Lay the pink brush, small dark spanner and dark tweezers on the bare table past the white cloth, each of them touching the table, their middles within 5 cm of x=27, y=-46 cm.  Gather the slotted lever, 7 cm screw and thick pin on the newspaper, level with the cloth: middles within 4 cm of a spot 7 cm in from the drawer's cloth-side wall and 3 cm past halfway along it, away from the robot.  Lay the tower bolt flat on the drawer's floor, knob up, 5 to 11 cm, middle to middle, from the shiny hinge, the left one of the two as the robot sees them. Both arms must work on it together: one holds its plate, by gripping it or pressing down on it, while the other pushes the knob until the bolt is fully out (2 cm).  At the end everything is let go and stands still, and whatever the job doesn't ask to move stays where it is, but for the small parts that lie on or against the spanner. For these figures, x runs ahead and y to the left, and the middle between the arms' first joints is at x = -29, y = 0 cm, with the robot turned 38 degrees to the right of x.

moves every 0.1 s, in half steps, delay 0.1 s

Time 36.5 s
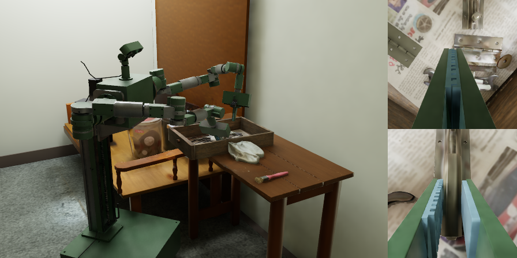C520 R537699738528579555589500455014e483627623 L557676759487596475411499545000e530625849

R499510498
R500500500
R500500500
R499504498
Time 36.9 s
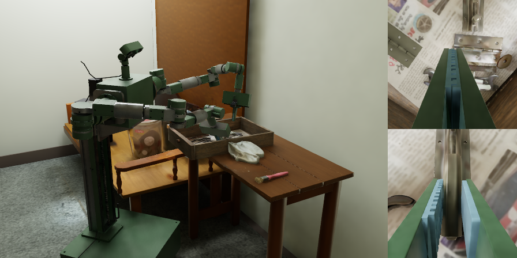C520 R537699739528578556589500455014e483630623 L557676759487596475411499545000e530625849

hold
R499504498
R501504497 L492524496501498497500e498502505
R501502497 L468578488e492510514
R499502496 L443612483e489514517
R499504496 L447588488499500503500e490512514
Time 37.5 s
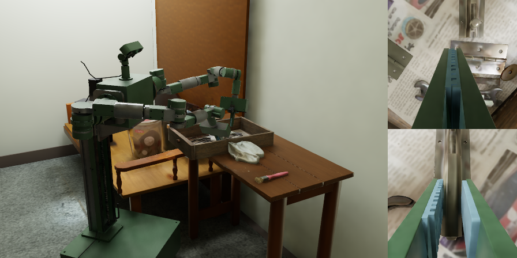C520 R537699739528578556589500455014e483630623 L552687757488596476411500545000e530626850

R499504498 L475536496e496504506
L496508501
R501502497
R501504496
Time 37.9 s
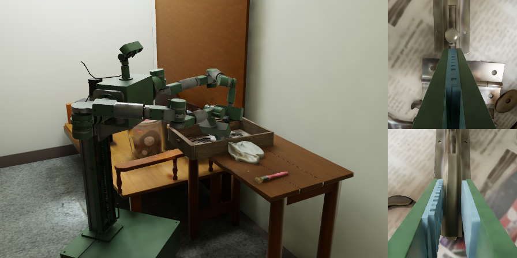C520 R537699739528578556589500455014e483630623 L546695756486596476411499545000e529627852

R499504496
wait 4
L498502501
L498504501
L500504500
L501504502
L500502500
L499502496
L496502495
L497500497
L499500496
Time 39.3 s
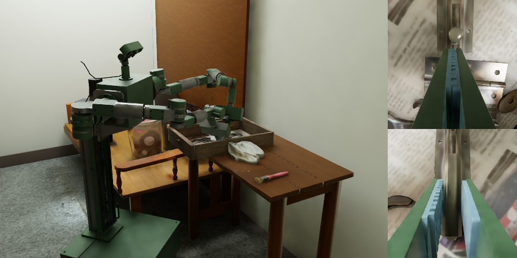C520 R537699739528578556589500455014e483630623 L547696756487596475410499545000e529627852

L499500496
L497500497
L496500495
L498500494
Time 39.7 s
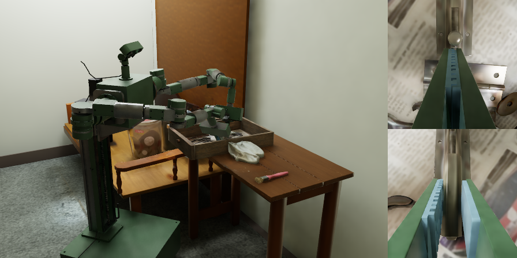C520 R537699739528578556589500455014e483630623 L546696755487596475410499544000e529627852

L499500496
L499502496
L499502496
L496500495
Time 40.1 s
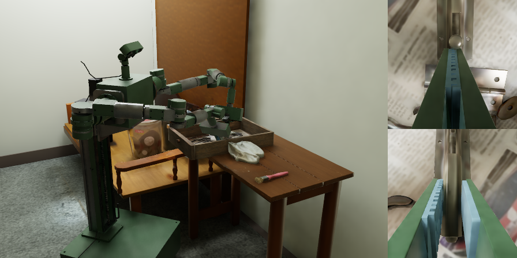C520 R537699739528578556589500455014e483630623 L546696754487596475410499544000e529627851

L496500495
L497500497
L499500496
L499500496
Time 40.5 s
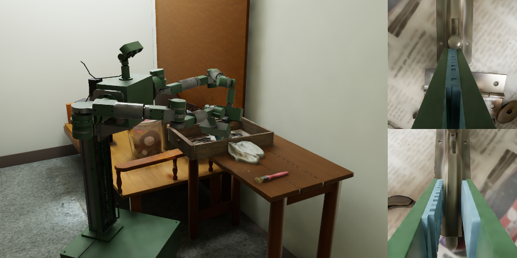C520 R537699739528578556589500455014e483630623 L545696754487596475410499544000e530627851

L496500495
L496500495
L499500496
L499502496
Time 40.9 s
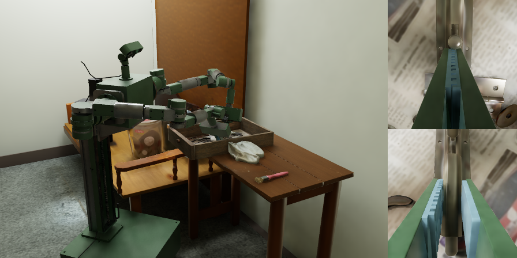C520 R537699739528578556589500455014e483630623 L545696753487596475410499544000e530627850

L497502497
L499500496
L498500494
L496500495
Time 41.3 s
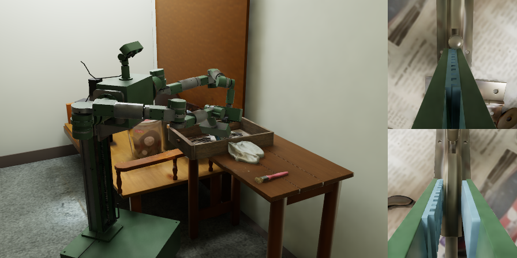C520 R537699739528578556589500455014e483630623 L545696752487596475410499544000e530627849

L497500497
L497500497
L499500496
L498502494
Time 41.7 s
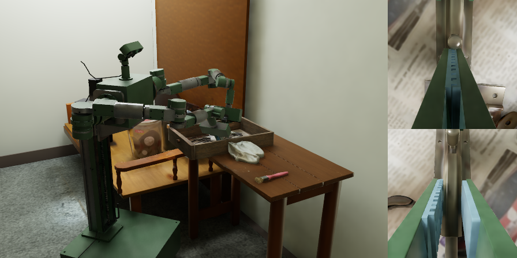C520 R537699739528578556589500455014e483630623 L544696751487596475410499544000e531627849

L496500495
L497500497
L499500496
L498500494
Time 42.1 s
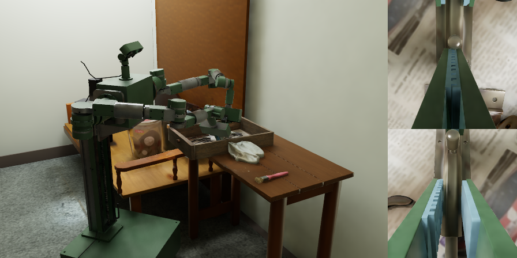C520 R537699739528578556589500455014e483630623 L543696750487596475410499544000e531627848

L496500495
L497502497
L498500494
L500500500
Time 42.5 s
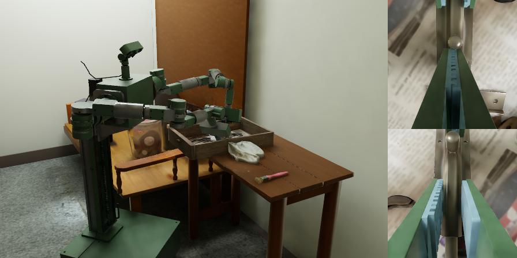C520 R537699739528578555589500455014e483630623 L544696750488596476410500545000e532627847

L500500500
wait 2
R499502498500500500514 L501494504
R499502498500500500508 L503488508
R499500498 L503484509
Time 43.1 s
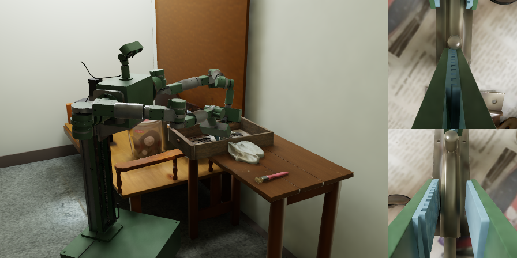C520 R537699738528578555589500455023e483630623 L543695750487596476410499544000e532626848

L505482509
R499486496500500500504 L505474509
R498472494 L503466509
R495444487500500500513e500476483 L504448511500500500516
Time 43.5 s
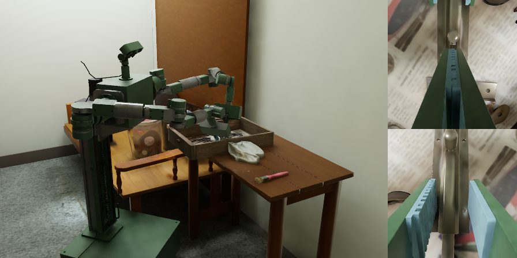C520 R537698738528579555589500455026e483628622 L544691751487596476411499545000e531624848

R491418482500500500512e499462475 L507432512500500500516
R491406476 L509418512500500500506
R490402472 L506410511
R494444483 L504448505
